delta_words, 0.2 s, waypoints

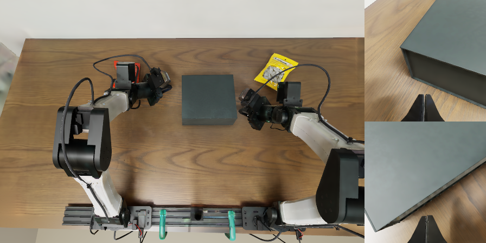R 208 719 294, -54 75 38, 55 -2 83, 0. L -63 711 392, 78 50 38, 41 5 -91, 0. Camera 794, -2 94 34, 100 2 0

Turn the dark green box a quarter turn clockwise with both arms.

R left 3 down 9 near 8 tipnear 2 L right 10 down 15 away 20 tipnear 4 ccw 2 tipleft 2
